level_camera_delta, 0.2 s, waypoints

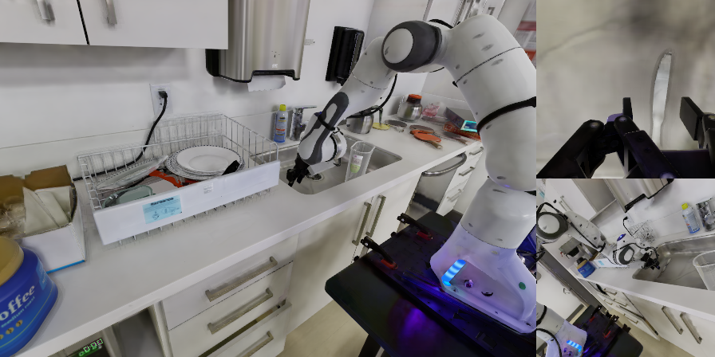R 163 578 990, -16 97 21, -77 1 -64, 49. Camera 1252, 4 50 87, 100 -7 0

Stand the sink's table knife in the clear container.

R497494488499500501500
